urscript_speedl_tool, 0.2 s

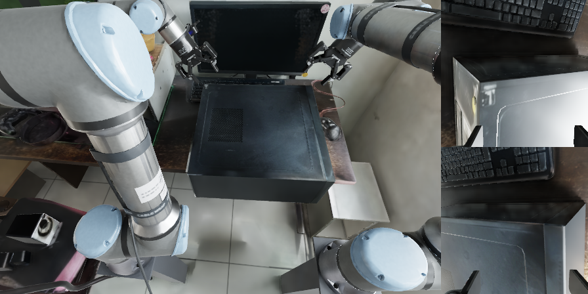R 307 516 655, -55 83 -8, 83 53 -15, 88. L -68 518 685, 53 83 -17, 85 -53 1, 88. Camera 748, -3 82 58, 100 4 0

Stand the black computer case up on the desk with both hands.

speedl(in_tool([0.001, 0.006, 0.007, 0.03, -0.02, 0.01]), a=5) # right
rq_move(0) # right
speedl(in_tool([0.003, -0.004, 0.008, 0.00, -0.02, -0.01]), a=5) # left
rq_move(0) # left
